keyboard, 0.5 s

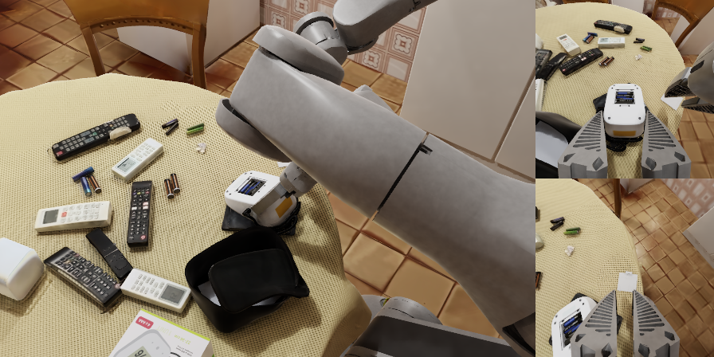R 49 805 804, -11 97 23, 94 2 34, 35. L 9 802 675, -41 86 29, 58 0 81, 92. Camera 865, 0 75 66, 100 0 0

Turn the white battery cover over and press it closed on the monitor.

R> d4 f7 w6 i1 e6 l1 L> x40
